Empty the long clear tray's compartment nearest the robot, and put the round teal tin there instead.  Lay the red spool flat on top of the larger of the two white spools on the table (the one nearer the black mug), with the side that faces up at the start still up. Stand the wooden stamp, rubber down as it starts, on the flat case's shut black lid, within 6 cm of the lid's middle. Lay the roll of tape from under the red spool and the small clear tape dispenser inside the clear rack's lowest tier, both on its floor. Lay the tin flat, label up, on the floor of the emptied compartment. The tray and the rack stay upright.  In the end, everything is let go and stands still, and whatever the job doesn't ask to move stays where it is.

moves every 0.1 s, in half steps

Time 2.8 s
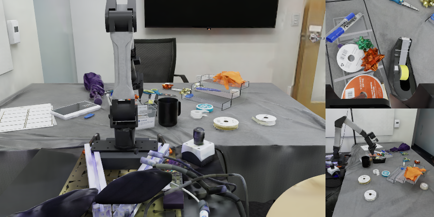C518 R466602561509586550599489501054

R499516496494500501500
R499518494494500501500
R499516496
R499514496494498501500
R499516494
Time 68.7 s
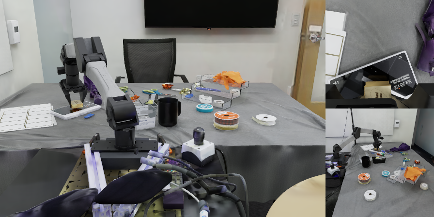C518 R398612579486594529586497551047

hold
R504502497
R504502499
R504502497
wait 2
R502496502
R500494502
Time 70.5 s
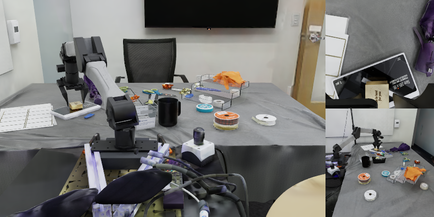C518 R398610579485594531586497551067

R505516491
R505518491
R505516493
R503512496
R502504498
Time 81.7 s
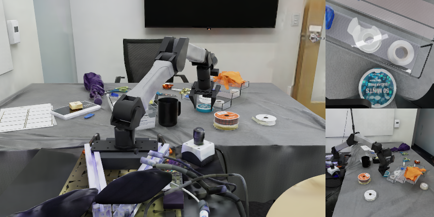C518 R544617581514592538593501463074

R499504496
hold
R504494503
R504494503
R503494504
R503496504
R503496504
R503494506
R503496504
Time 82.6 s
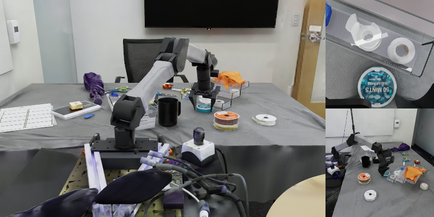C518 R544617580514592536593500463074

R503496504
hold
hold
R500502500500500500474
R500502500500500500474
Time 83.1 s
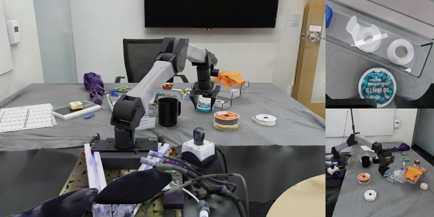C518 R544617581515592537593500463068

R500502500500498500480
R500502500500500500481
R500502500500500500481
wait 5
R496480497
R491460491
R467428480500496500490
R444396471500490500490
R407366464500482500490
R386340475506474497490
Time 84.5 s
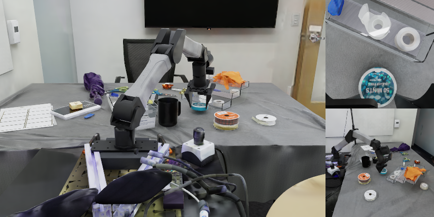C518 R535610574510594532594501467067

R365344473509468495490
R355362469508464497490
R347398457506460497490
R347428453504458499490
R342454446502454502490
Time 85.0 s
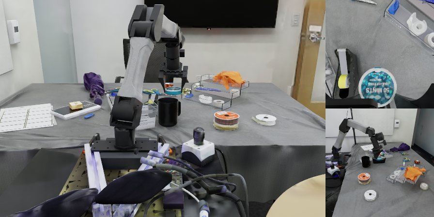C518 R505592566503594533600499492067

R342462452504452501490
R341468458508452501490
R342470462510452501490
R354484467512454502490
R369496471510458503490
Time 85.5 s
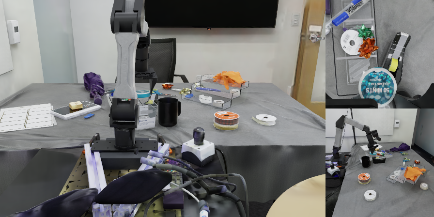C518 R473593556493596529597500525067

R407504480510468503490
R434508488511478505490
R466494498513488504490
R485480506515494504490
R493470511515498504490
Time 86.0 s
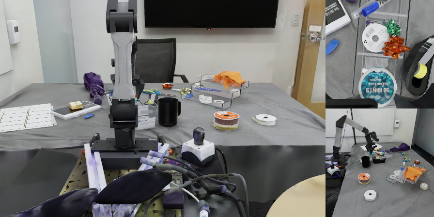C518 R462598552489596527593500538067

R495468511515498504490
R497470504511500505490
R496470503510500503490
R496474503508500503490
R496486501
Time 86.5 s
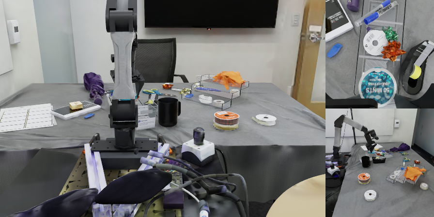C518 R462594553488594532593499538067

hold
R497506496
R499504496
hold
hold
R502522500
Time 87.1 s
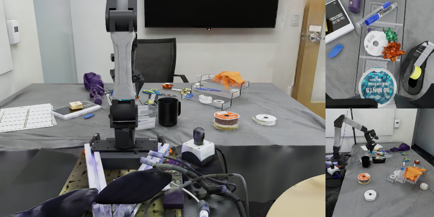C518 R462594553487594533592499538067

R504542499
R503566504
R501576508
R502568512
R502562514
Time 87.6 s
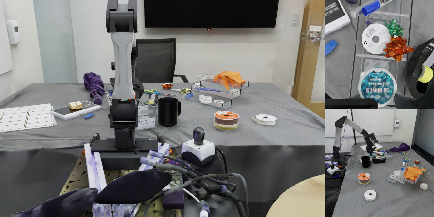C518 R462603552487594531592500538067

R500552516
R500550516
R500546512
R499542506
R499538506
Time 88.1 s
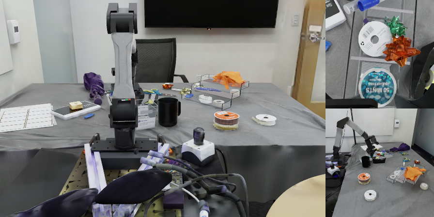C518 R462609554487594533592499538067

R501536504
R501538504
R500538502
R500536500
R500530498
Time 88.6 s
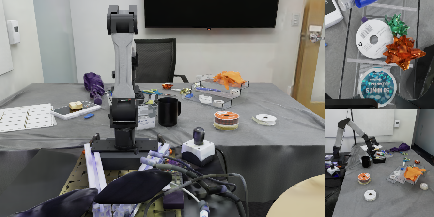C518 R462613555487593534592499538067

R500524498
R500520498
R502520498
R501520496
R501520496
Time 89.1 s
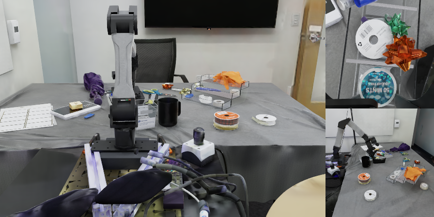C518 R462614555487593533592499538067

R501518496
R502510498
hold
hold
hold
R500502500498498500514
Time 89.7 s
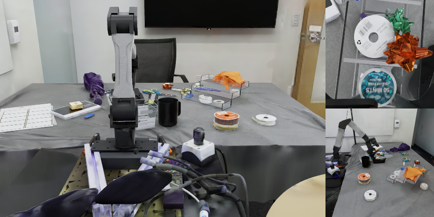C518 R462615555487594532592500538067

R500502500498498500508
R500500500498498500507
hold
R498494502
R498494502
R498474502
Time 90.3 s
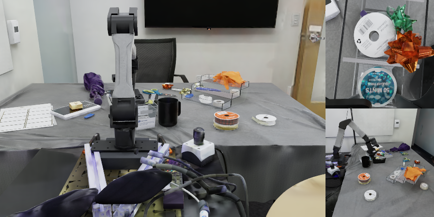C518 R461616555487594531592500538074

R500454502
R500418502
R500386500
R500358500
R500344498506500499500
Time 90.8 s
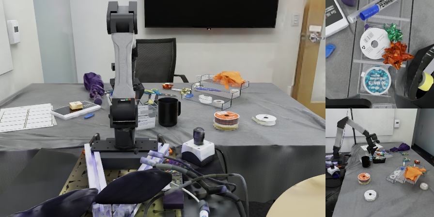C518 R461601557487594532592500539074

R500372488
R501402478
R504448469492500499500
R504474471492500499500
R503484477
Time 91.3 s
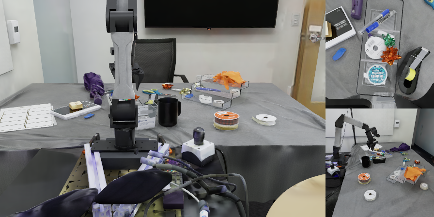C518 R461588556487594531592500539074

R500484486
R501482494
R500482498
R500484500
R500490502
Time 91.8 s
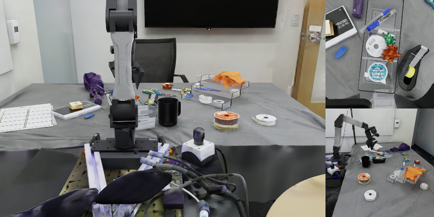C518 R461585555487594531592500539074

hold
hold
hold
hold
hold
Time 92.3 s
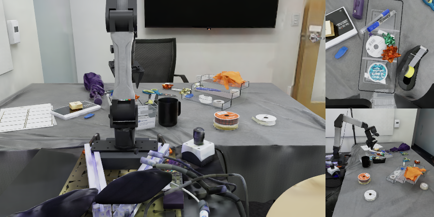C518 R461585555487594531592500539074

hold
hold
hold
hold
hold
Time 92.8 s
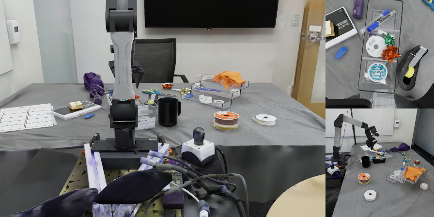C518 R461585555487594531592500539074

hold
hold
hold
hold
hold
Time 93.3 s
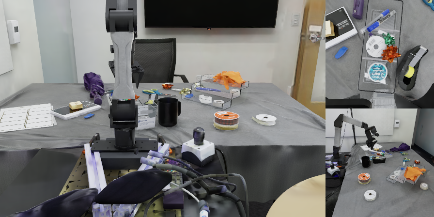C518 R461585555487594531592500539074

done
